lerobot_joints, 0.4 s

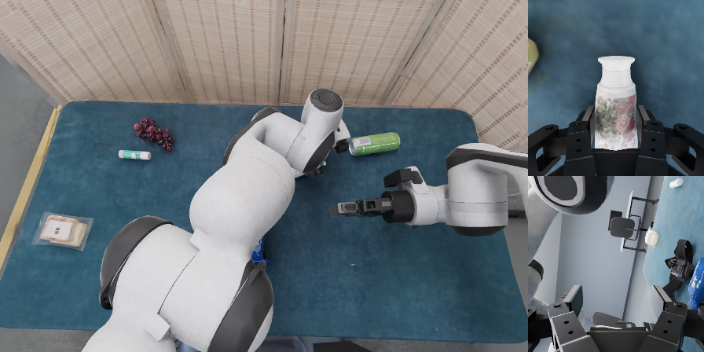R joints -41 23 15 -135 63 84 -122, 410 -184 213, 0 100 1, 17 1 -99, 65. L joints -32 52 -2 -80 2 132 -5, 606 -155 30, 0 0 -100, -97 -25 0, 38. Camera 228 -5 880, 38 -2 -92, -6 -100 0
{"right_j1.pos": -41.4, "right_j2.pos": 23.0, "right_j3.pos": 14.9, "right_j4.pos": -135.0, "right_j5.pos": 62.6, "right_j6.pos": 84.3, "right_j7.pos": -121.8, "right_grip.pos": 77, "left_j1.pos": -32.5, "left_j2.pos": 52.2, "left_j3.pos": -1.8, "left_j4.pos": -79.8, "left_j5.pos": 2.0, "left_j6.pos": 132.0, "left_j7.pos": -4.5, "left_grip.pos": 44}

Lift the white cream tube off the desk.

{"right_j1.pos": -40.8, "right_j2.pos": 22.5, "right_j3.pos": 16.1, "right_j4.pos": -135.6, "right_j5.pos": 62.6, "right_j6.pos": 84.9, "right_j7.pos": -124.3, "right_grip.pos": 77, "left_j1.pos": -26.7, "left_j2.pos": 38.5, "left_j3.pos": -6.1, "left_j4.pos": -95.0, "left_j5.pos": -5.7, "left_j6.pos": 137.3, "left_j7.pos": -0.7, "left_grip.pos": 0}
